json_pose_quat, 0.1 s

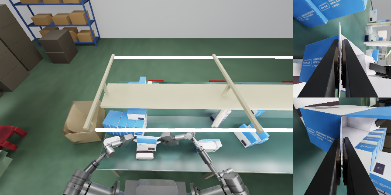R 416 -55 221, 13 77 -63, 21 60 77, 1. L 442 162 214, 49 -68 -54, 17 -53 83, 1. Camera -63 32 1364, 66 2 -75, 2 -100 -1
{"right": {"position": [0.416, -0.055, 0.221], "rotation": [0.012, 0.125, 0.894, 0.431], "gripper": 0.001}, "left": {"position": [0.442, 0.162, 0.214], "rotation": [0.442, 0.855, 0.197, 0.188], "gripper": 0.001}}

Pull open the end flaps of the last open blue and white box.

{"right": {"position": [0.435, -0.056, 0.193], "rotation": [0.111, 0.066, 0.924, 0.360], "gripper": 0.000}, "left": {"position": [0.462, 0.155, 0.192], "rotation": [0.411, 0.857, 0.119, 0.288], "gripper": 0.000}}
